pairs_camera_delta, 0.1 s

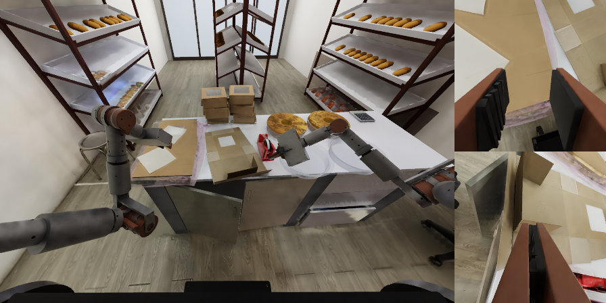R 211 27 733, -71 43 56, -25 -90 37, 0. L -279 -28 700, 24 26 93, 97 3 -26, 30. Base. Camera 684, 0 -71 -70

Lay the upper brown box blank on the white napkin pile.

R: position x=+0 y=+0 z=+0 | L: position x=+78 y=-15 z=+14 rotation rx=+7.5 ry=+10.5 rz=+15.1 | base forward=+0 left=+0 turn_left=+0.0
